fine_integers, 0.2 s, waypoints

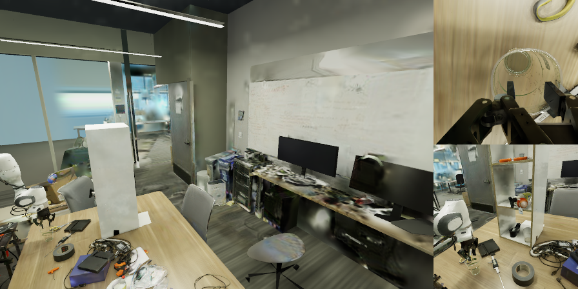R 405 124 128, 0 -1 -100, 98 19 -1, 36. Camera 850 -1805 1152, 50 83 -24, 86 -51 0
40467,12447,12794,19990,24233,-115,3586

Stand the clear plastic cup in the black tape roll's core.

40495,12692,11727,19963,24151,-42,3603
